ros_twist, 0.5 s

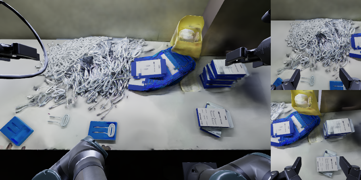R 382 -344 384, 38 -4 -92, -8 -100 1, 88. L 370 359 423, 49 0 -87, 2 -100 2, 88. Camera 87 13 757, 46 0 -89, 1 -100 0

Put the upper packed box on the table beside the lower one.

right_twist: {linear: {x: -0.034, y: 0.062, z: -0.310}, angular: {x: -0.49, y: 0.74, z: -0.53}}
right_gripper: {position: 0.088}
left_twist: {linear: {x: 0.000, y: 0.000, z: 0.000}, angular: {x: 0.00, y: 0.00, z: 0.00}}
left_gripper: {position: 0.088}
